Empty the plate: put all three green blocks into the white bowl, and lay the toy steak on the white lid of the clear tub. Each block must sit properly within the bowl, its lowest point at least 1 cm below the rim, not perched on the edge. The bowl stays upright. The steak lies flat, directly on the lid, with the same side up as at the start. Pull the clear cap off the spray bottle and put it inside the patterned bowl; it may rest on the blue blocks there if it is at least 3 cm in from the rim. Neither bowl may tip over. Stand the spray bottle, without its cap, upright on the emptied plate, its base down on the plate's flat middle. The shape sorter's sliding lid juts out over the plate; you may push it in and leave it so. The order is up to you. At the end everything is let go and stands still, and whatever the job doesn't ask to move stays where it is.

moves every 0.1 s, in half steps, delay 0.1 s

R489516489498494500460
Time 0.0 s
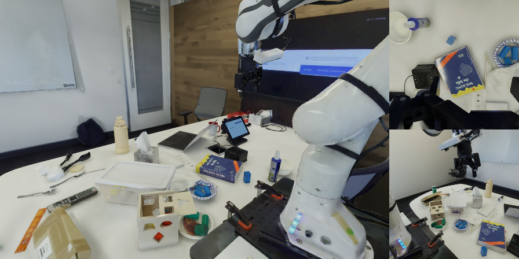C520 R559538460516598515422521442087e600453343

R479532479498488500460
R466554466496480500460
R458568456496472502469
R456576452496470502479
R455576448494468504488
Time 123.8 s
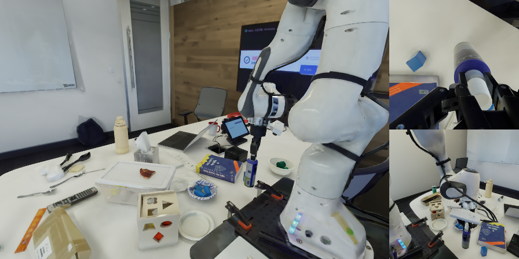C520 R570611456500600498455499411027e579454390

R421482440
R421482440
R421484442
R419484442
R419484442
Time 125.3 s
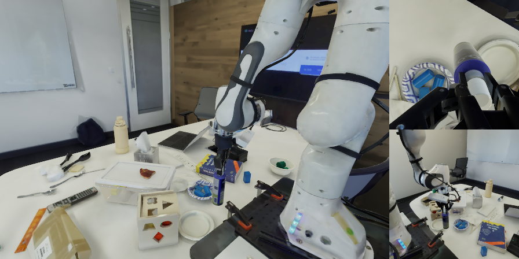C520 R528611423500600499455499411027e572452378

R419502446
R419510450
R438512467
R445522475
R449528481
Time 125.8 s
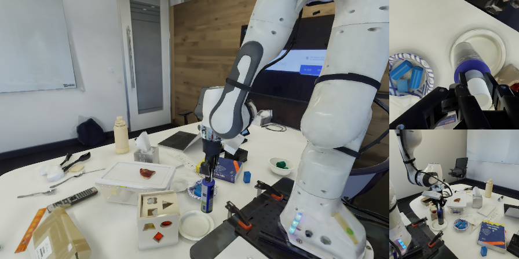C520 R517612413500600500455500411027e568452377

R451530482
R455528484
R459526488
R466522494
R472520497
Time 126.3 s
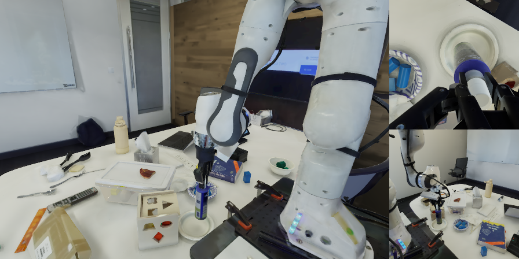C520 R511616408500600499455499411027e562455381

R474518499
R476516499
R476516497
R476514499
R480510501
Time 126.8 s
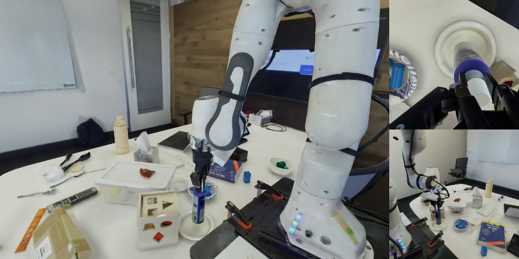C520 R508619406500600499455499411027e558456383

R484506505
R488504507
R488502509
R490500506
R488500507
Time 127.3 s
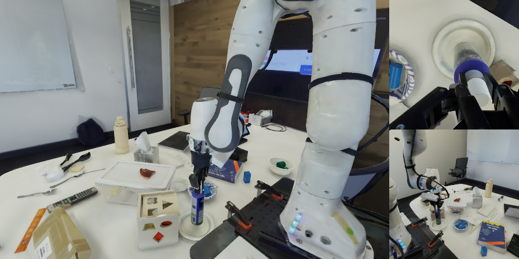C520 R507620406500600499455499411027e556457384

R490500504
R494502502
hold
hold
hold
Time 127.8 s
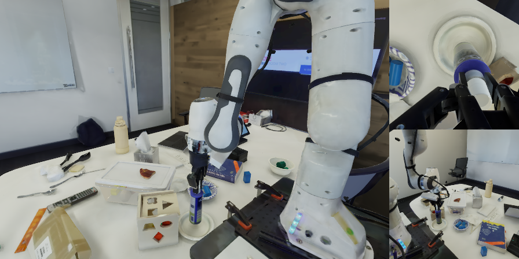C520 R506620407500600500454500411027e556458384

hold
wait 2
R502510498
R502518494
R502524492
R502524492
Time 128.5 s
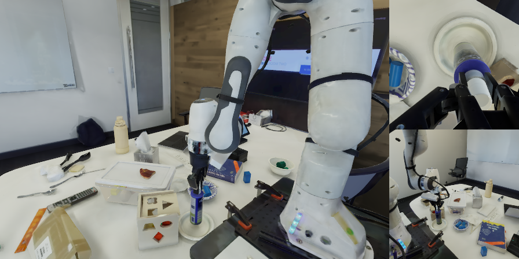C520 R506621407500600500454501411027e555458384

R500524494
R498522498
R498522500
R496522500
R498520500
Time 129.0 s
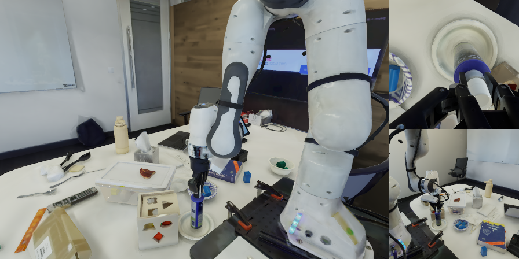C520 R507625406500600500454500411027e551460386

R498514500
R498508500
R498504500
hold
hold
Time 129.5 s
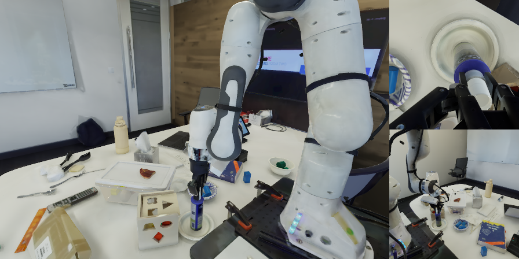C520 R506627406500600500454500411027e549462387

hold
hold
R500500500500500500515
R500500500500500500515
R500500500500500500515
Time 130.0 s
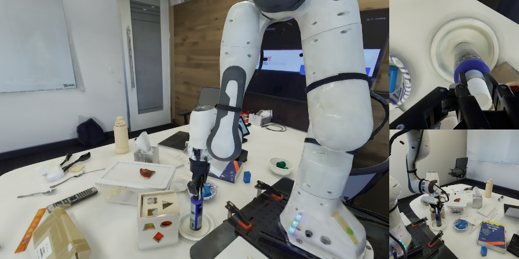C520 R506627406500600500454500411033e548462387

R502502500500500500508
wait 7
R500486500
R500472500
R500462500
R502452500
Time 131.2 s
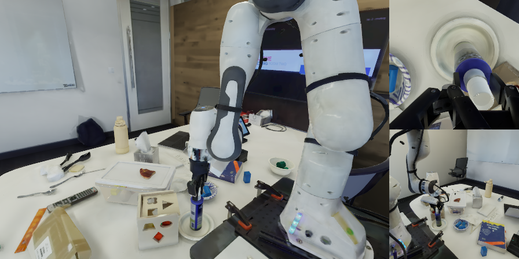C520 R506627406499600501454500411042e549462387

R508458500
R514466499
R518476497
R518482495
R514486497
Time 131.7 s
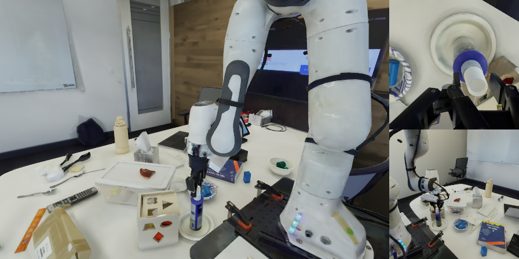C520 R505622406499600501454500411042e553459385

R508490500
R504494502
hold
hold
R498504500
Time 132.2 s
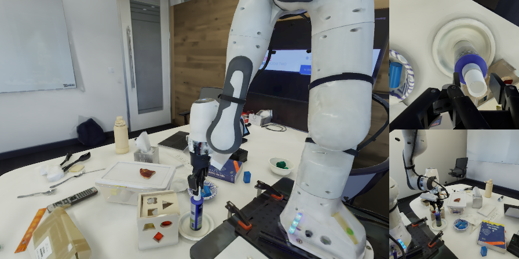C520 R507621406500600501454500411042e555458384

R498504500
R498504500
R498504500
R498504500
R498504500
R498504500
R498504500
R498504500
R498504500
R496502500
R496502502
R494500502
R494500502
R496500502
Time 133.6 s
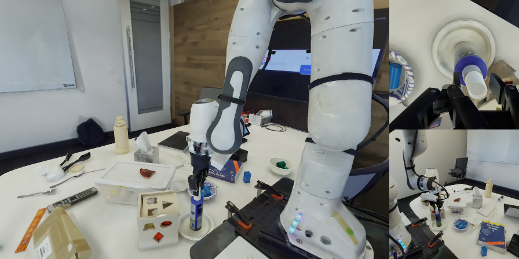C520 R507621406500600500454500411042e555458384

hold
hold
hold
R498500500500500500460
R498500500500500500460
R500500500500500500461
